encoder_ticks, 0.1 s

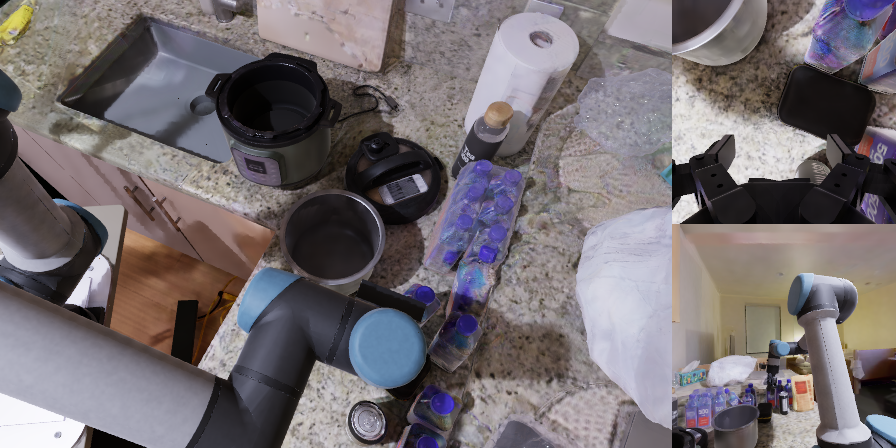R joints -205 -73 101 -113 -81 -90, 570 -74 166, -1 19 -98, 90 -42 -9, 80. Camera 516 -208 878, 3 45 -89, 100 -7 0
-285,1216,3198,764,1131,1023,80

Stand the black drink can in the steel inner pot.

-302,1227,3197,741,1101,851,79
